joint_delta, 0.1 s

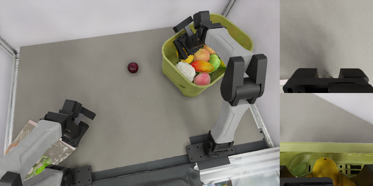R joints -4 117 92 -41 -16 -30, 452 -309 72, 42 24 -88, 50 -87 0, 58. L joints -21 77 35 -49 0 16, 131 266 16, -1 0 -100, -61 -79 0, 12. Camera -10 10 826, 37 -8 -92, -19 -98 1

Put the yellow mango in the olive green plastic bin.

R496509490520505495460 L500500500500500500488
